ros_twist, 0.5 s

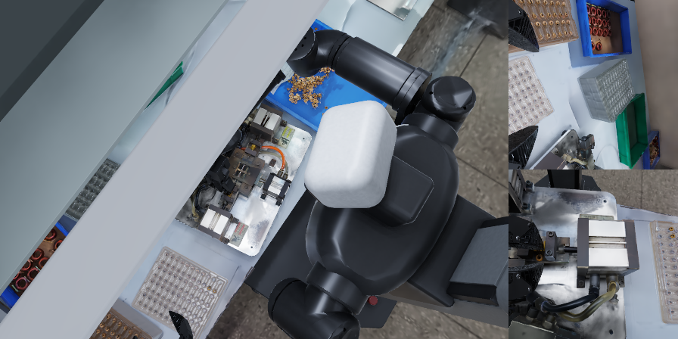R 331 78 102, -33 17 -93, 94 16 -30, 18. L 271 454 249, 76 -30 -58, -36 -93 1, 92. Camera 137 210 1288, 13 -19 -97, -83 -55 0

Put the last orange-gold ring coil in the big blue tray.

right_twist: {linear: {x: -0.001, y: 0.002, z: -0.007}, angular: {x: 0.00, y: 0.00, z: 0.00}}
right_gripper: {position: 0.015}
left_twist: {linear: {x: 0.000, y: 0.000, z: 0.000}, angular: {x: 0.00, y: 0.00, z: 0.00}}
left_gripper: {position: 0.092}
